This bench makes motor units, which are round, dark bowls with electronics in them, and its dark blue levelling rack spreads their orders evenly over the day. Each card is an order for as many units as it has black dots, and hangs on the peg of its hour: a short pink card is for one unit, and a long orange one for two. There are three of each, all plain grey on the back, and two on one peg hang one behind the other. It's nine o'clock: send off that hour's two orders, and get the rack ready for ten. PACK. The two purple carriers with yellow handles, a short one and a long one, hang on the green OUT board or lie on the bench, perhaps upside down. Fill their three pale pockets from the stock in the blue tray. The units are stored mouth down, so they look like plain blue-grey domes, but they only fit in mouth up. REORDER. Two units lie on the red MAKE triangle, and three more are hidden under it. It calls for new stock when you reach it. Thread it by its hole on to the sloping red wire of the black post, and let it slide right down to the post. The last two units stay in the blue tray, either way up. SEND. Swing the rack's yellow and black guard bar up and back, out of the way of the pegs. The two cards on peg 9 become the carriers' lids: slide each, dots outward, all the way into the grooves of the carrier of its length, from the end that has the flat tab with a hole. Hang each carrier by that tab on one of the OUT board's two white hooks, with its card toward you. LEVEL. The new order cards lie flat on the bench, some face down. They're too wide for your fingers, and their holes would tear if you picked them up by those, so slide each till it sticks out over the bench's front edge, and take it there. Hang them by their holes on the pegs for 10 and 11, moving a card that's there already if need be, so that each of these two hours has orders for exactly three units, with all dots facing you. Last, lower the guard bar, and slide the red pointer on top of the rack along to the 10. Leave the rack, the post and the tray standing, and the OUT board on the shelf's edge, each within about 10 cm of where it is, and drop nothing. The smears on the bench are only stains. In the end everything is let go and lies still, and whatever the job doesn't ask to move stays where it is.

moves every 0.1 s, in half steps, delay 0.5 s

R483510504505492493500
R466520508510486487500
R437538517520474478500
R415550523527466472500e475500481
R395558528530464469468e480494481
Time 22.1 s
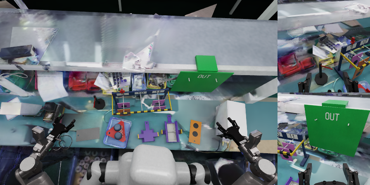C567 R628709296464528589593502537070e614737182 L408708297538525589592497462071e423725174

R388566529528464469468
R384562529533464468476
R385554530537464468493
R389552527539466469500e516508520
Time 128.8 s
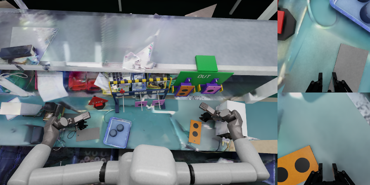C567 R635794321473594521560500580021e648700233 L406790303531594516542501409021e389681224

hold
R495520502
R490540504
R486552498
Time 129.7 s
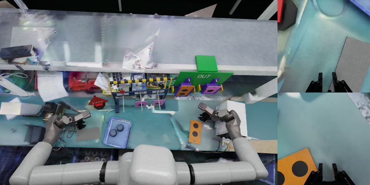C567 R634798323473594522560499580021e648701235 L402793303525596513545500411021e388683227

R492502458
R489504450
R487506443
R486508440
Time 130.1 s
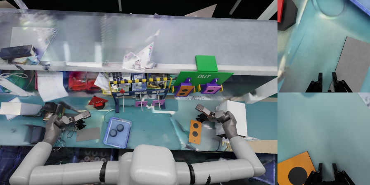C567 R632805322473594521560499580021e647703237 L402793303525596513545500411021e388683227

R487508443
R488508445
R490508450
R492508453
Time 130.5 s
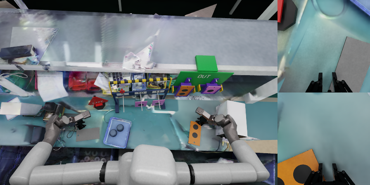C567 R631805316473594523560498580021e648700232 L402793303525596513545500411021e388683227

R494508467
R496508479
R497508486
R497508486
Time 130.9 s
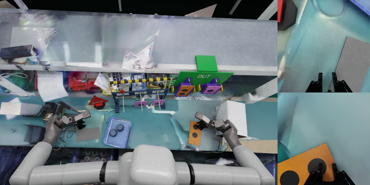C567 R629805307473594523560498580021e648696226 L402793303525596513545500411021e388683227

R497508486
R497508486
R497508486
R497508486
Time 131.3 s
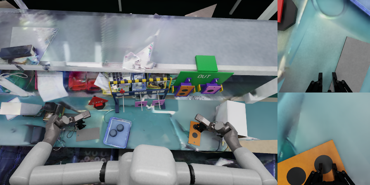C567 R628805304473594523560498580021e648694224 L402793303525596513545500411021e388683227

R499490497
R501472507500498500500
R504472528503474499500
R502486538501452498500
R502496546501446498500
R502498546501444498500
R504500547499444497500
R501500548499444497500
R502498546501450498500
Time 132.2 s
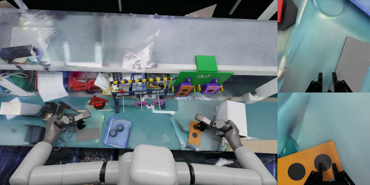C567 R628802305471594517549499587021e648695226 L402793303525596513545500411021e388683227

R502498542501454498500
R501510529501472498500
R497520518502488501500
R499522502
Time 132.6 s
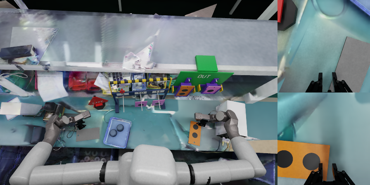C567 R629802313468595503508500600021e647704238 L402793303525596513545500411021e388683227

R500522494
R500514485
R498506480
R496502474
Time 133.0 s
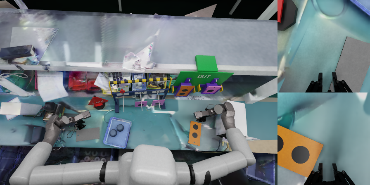C567 R629803320470595495481499598021e644709249 L402793303525596513545500411021e388683227

R493502469
R494502463
R494504458
R492506453
